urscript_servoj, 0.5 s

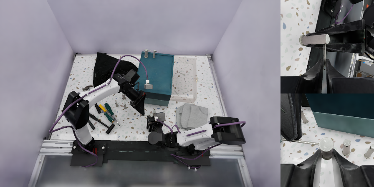R joints 90 73 19 28 73 34, 156 -55 122, 96 26 -13, 24 -96 -15, 19. L joints -41 101 80 -53 56 5, 162 -16 173, -43 -73 -53, -59 -22 78, 3. Camera -184 -15 979, 50 2 -87, 2 -100 -1
servoj([1.5749, 1.2697, 0.3309, 0.4842, 1.2736, 0.5944]) # right
rq_move(198) # right
servoj([-0.7072, 1.7581, 1.3875, -0.9272, 0.9757, 0.0843]) # left
rq_move(245) # left

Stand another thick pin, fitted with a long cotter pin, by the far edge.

servoj([1.5749, 1.2685, 0.3274, 0.4896, 1.2742, 0.5954]) # right
rq_move(255) # right
servoj([-0.6985, 1.7580, 1.3934, -0.9470, 0.9785, 0.1025]) # left
rq_move(255) # left
